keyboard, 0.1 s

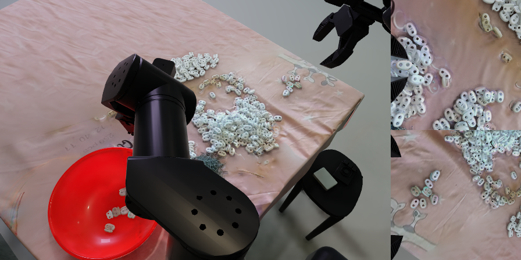R 328 605 616, -41 91 1, 2 -1 100, 94. L -93 673 398, 8 97 23, 94 0 -33, 24. Camera 722, -1 85 53, 100 1 0

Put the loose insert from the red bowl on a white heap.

L> a1 r11 s4 e3
